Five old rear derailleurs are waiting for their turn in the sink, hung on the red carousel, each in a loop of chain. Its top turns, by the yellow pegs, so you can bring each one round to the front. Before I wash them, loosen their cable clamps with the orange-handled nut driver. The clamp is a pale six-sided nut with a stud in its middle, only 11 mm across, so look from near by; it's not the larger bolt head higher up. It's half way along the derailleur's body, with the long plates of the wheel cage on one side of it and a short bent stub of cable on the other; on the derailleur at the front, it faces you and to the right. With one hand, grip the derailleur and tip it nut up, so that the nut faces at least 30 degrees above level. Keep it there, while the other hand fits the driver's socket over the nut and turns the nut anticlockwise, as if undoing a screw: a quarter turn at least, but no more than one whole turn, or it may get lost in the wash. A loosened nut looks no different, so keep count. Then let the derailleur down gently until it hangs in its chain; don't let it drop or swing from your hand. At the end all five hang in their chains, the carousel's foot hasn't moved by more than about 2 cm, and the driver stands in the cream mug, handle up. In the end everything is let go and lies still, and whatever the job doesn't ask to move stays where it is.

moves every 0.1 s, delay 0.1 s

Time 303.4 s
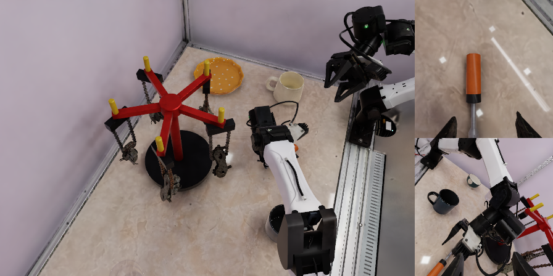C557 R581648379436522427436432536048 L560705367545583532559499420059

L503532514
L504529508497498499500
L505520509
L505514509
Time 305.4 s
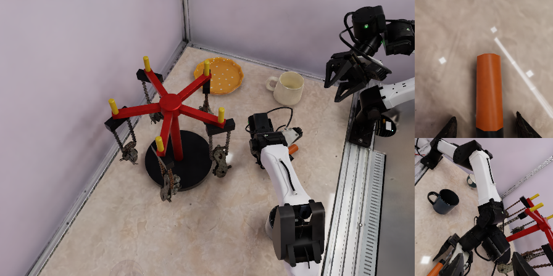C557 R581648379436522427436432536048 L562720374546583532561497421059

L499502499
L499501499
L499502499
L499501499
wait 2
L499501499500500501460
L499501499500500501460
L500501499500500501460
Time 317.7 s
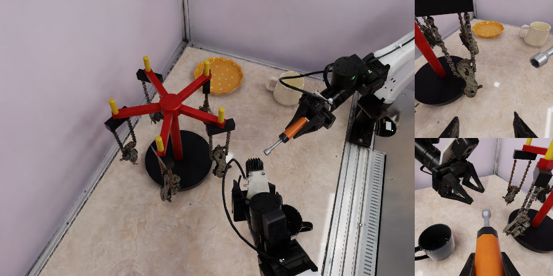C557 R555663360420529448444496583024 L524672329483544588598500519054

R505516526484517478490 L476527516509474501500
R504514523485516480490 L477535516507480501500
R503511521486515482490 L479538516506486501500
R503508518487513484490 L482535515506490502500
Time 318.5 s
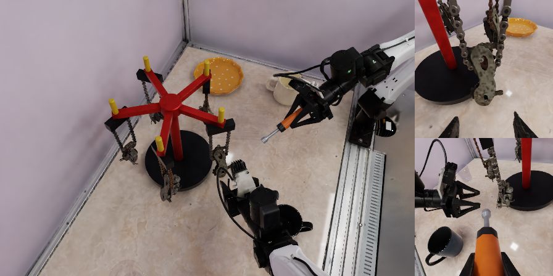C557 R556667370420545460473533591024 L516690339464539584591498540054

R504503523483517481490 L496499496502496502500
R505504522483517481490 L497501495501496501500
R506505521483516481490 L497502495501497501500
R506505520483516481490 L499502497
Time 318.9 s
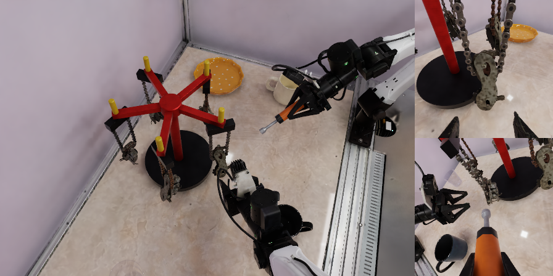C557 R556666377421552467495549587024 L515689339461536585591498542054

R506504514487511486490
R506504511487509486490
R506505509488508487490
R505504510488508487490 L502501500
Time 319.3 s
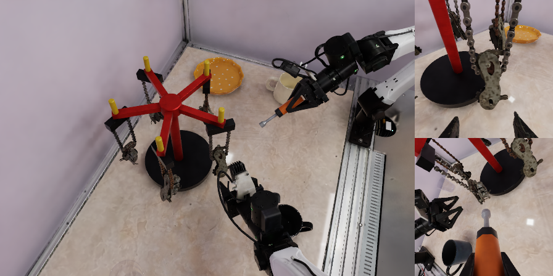C557 R556666382424558470513558580024 L515689338460535584590498544054

R504505507491506490490 L502502500
R504507506491505490490 L501502500
R504508506491505489490 L501502500
R503507508491507488490
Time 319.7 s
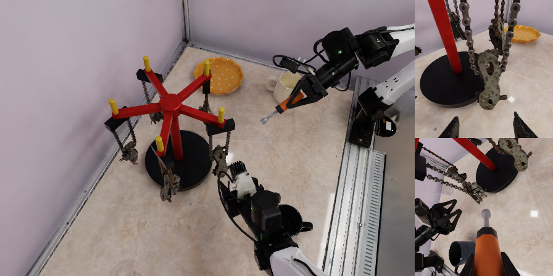C557 R557665385426561471522563575024 L515689338460535584590498544054

R503505508491507489490
R503505504493504491490
R504507502495502493490
R503507500496501495490
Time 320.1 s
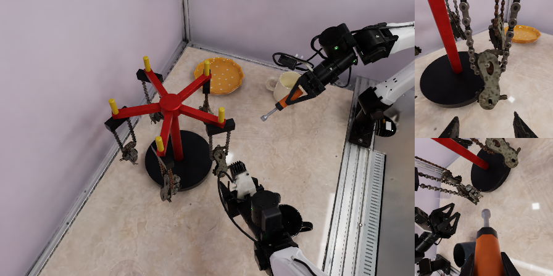C557 R557665387429564472531566569024 L515689338460535584590498544054

R503506499497500496490
R502505499498500497490
R502505499498500497490
R501505500
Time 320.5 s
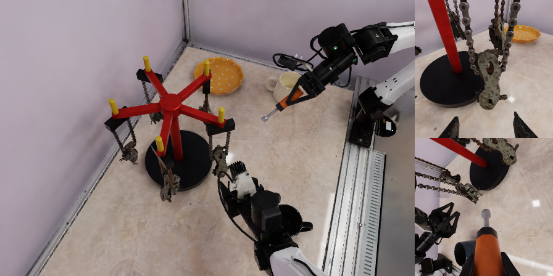C557 R557666387430565471534566567024 L515689338460535584590498544054

R501504500
R500503500
hold
hold
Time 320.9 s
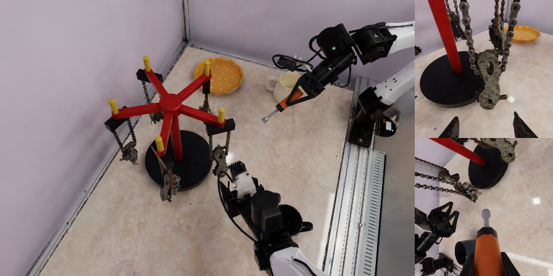C557 R557667387431566470535567566024 L515689338460535584590498544054

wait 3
L497506512499500500507
L494509522499500500506
L494507524
L493498527
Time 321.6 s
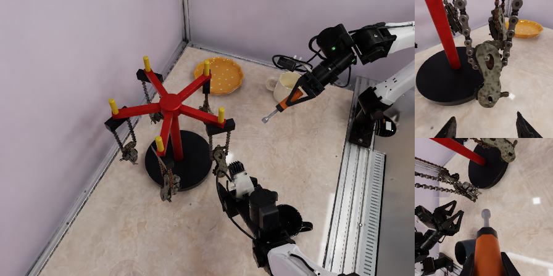C557 R557667387431566470535567566024 L514694341460539583590499544060

L493491525504500501500
L492490526505500502500
L493492521504500501500
L494492517504500501500
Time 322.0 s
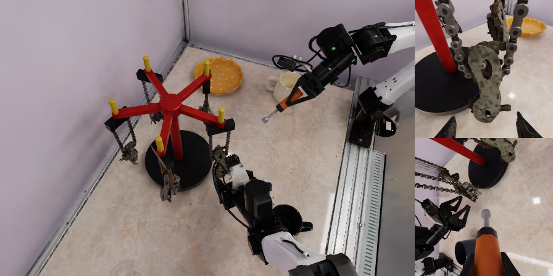C557 R557667387431566470535567566024 L513697347460540583590499544060

L494487516505500502500
L493486517505500502500
L493487517505500502500
L493487516505500502500
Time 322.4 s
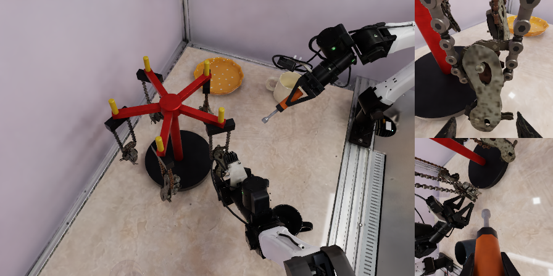C557 R557667387431566470535567566024 L512698349460540583590499544060

L493487515504500502500
L493486513504500502500
L494485511504500502500
L495486508504500501500
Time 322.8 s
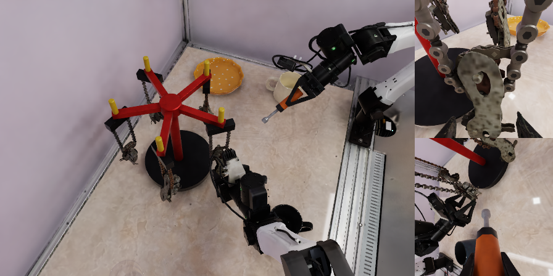C557 R557667387431566470535567566024 L511699352460539583590499544060

L495488507503500501500
L496488507503500501500
L496489506503500501500
L498494503
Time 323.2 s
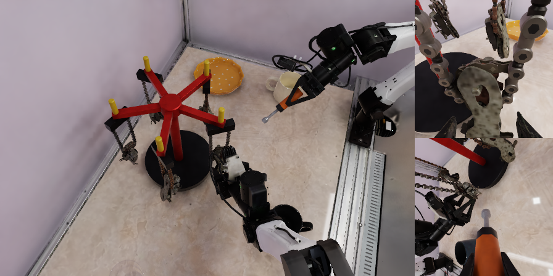C557 R557667387431566470535567566024 L511697354460537584590498543060

L499498500
hold
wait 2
L500500500500500500460
L500500500500500500460
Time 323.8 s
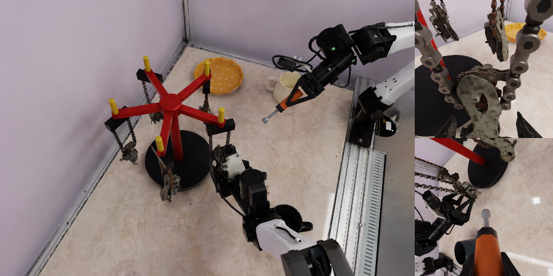C557 R558667387431566470535566566024 L511696354461536584590498543053

L500500500500500500460
L499500500500500500467
L499500500500499500467
L499500500500499500467
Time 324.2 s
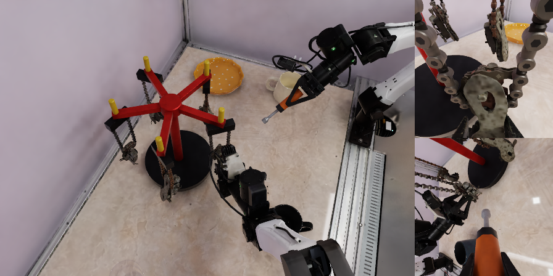C557 R557667387431566470535566566024 L511696354461536585590498543035

R496502497 L503499502503499495490
R492505493 L506497503506500489490
R488508489 L509496504508500483490
R487509486 L511495505510500479490
R486507486 L514494507511500477490
R486504487 L515494507511500476490
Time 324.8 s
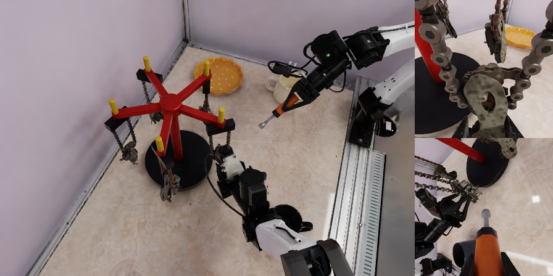C557 R555670384433568469536566566024 L512696355464536586589485544035

R485504487499500502490 L516492508512501476490
R485504486 L518492508512501476490
R486504487 L519491509512502477490
R488503488 L519491509511502479490
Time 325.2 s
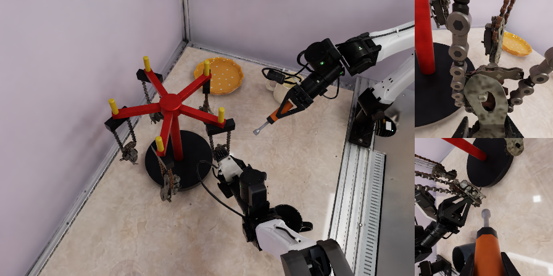C557 R551674381433568469536566566024 L513695355469536588582464544035

R489500490 L518491509511503482490
R492498493 L515492507509503487490
R493498494 L515493507508503488490
R493498493 L515493506507503488490
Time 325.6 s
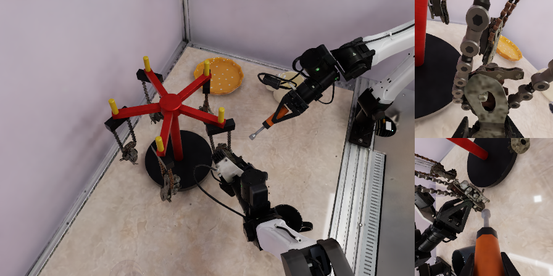C557 R548675379433567469536566566024 L515695356473534590576450542035

R493499492 L516493506508503488490
R492500491 L517493507508503487490
R494498493 L516493506507503490490
R495495494 L514494505506503492490
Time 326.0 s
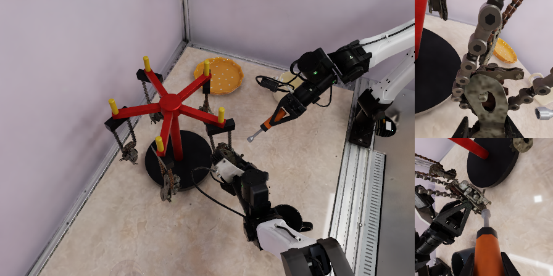C557 R547677377433568469536566566024 L516694357475532591571442540035

R497493496 L513495504504504495490
R497493497 L512495504504504496490
R498493497 L511496504503504497490
R498494497 L511496504503504497490
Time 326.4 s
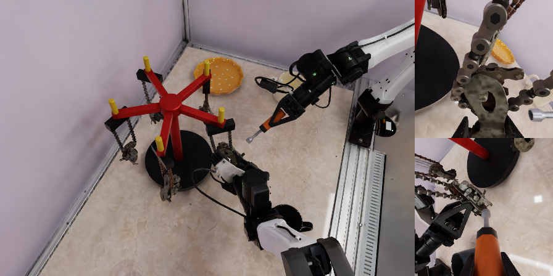C557 R546677377433567469536566566024 L517694358476531592568438539035

R498494497 L510496503503503498490
R498494498 L509496502502503499490
R498495499 L505497501
R498495499 L502498500
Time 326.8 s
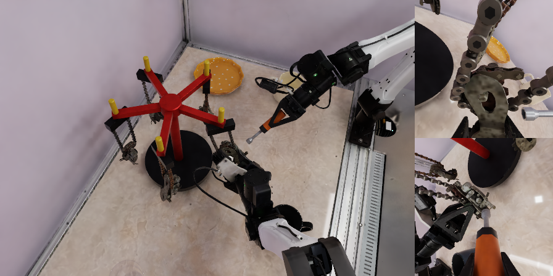C557 R546677376433567469535566566024 L519693358479530593568436536035

R498495499
R498495499
R498495500
R498496500
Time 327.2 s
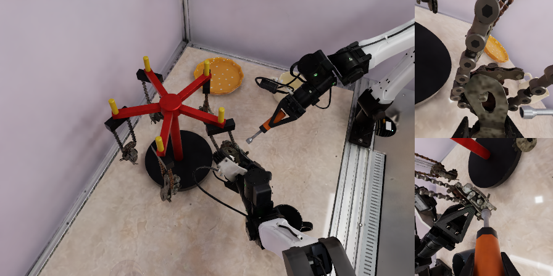C557 R546676376432567469535566566024 L520693359480530593568436535035

hold
hold
hold
hold
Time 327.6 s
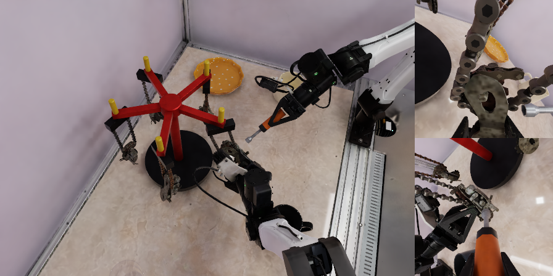C557 R546676376432566469535567566024 L520693359480530593568436535035

R495501501499498499490
R492501501497496499490
R489502501496495498490
R490502501496495498490
R492502498498494499490
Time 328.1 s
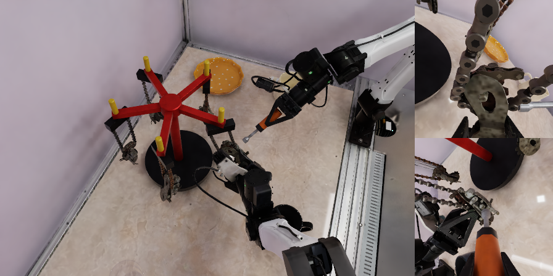C557 R543676377433567467536567565024 L520693358480530593568436535035

R493501495498495500490
R494502495499496501490
R496501497499497501490
R497500497500497501490
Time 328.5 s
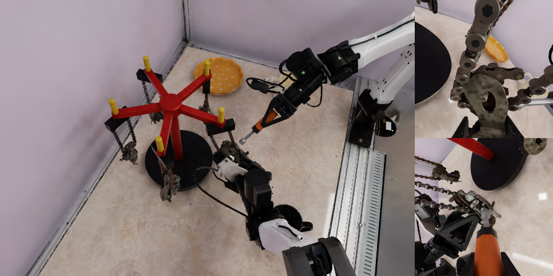C557 R540677376434567465535568564024 L520693358480530593568436535035

R499499498500497501490
R499499498500497501490
hold
hold
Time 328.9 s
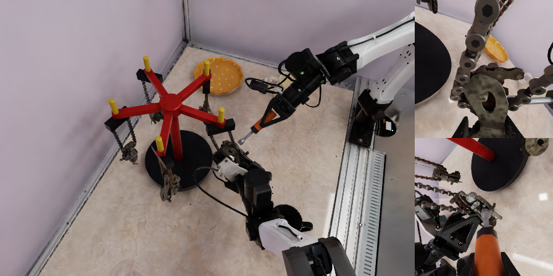C557 R540677376434567465535568564024 L520693358480530593568436535035

hold
hold
hold
hold
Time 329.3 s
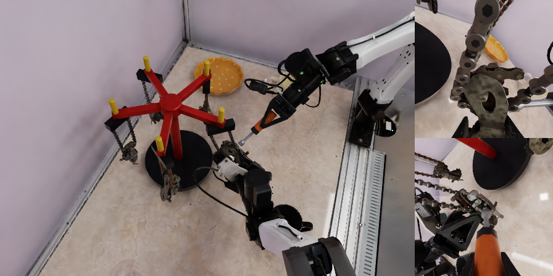C557 R540677375435566463533568565024 L520693358480530593568436535035

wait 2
R499502500499501499490
R497503499498502499490
R496503499493507496490
R496503498488512493490
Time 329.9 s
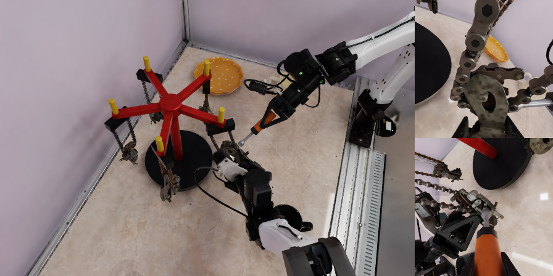C557 R539678375435566463533568565024 L520693358480530593568436535035

R496502498483516490490
R497502498481518488490
R497502499479520487490
R497502499479521487490
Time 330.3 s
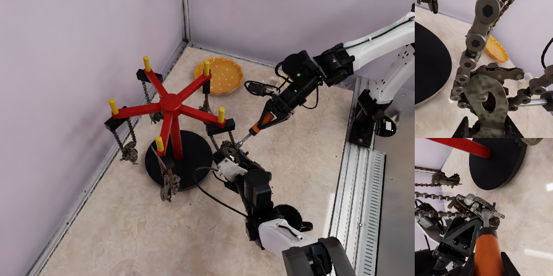C557 R538678375435566462545573551024 L520693358480530593568436535035

R498503499478521486490
R497503499478521486490
R498503500484516489490 L502499501
R499503500489511492490 L502499501
